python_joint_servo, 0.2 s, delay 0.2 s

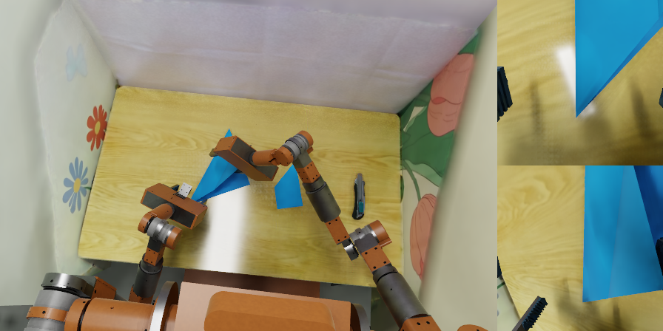R joints 139 -105 -122 -72 34 90 65, 445 126 115, 18 53 -83, -28 -78 -56, 87. L joints -76 -103 132 -142 27 107 1, 339 225 67, 46 -17 -87, -35 -94 0, 88. Camera 72 36 1247, 31 2 -95, 11 -99 2
right.servo_j([2.433, -1.834, -2.132, -1.257, 0.587, 1.571, 1.140])
right.gripper.move(0.087)
left.servo_j([-1.326, -1.795, 2.298, -2.477, 0.471, 1.866, 0.015])
left.gripper.move(0.088)

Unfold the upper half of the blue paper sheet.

right.servo_j([2.463, -1.868, -2.122, -1.217, 0.588, 1.546, 1.143])
right.gripper.move(0.088)
left.servo_j([-1.318, -1.791, 2.298, -2.482, 0.474, 1.849, 0.016])
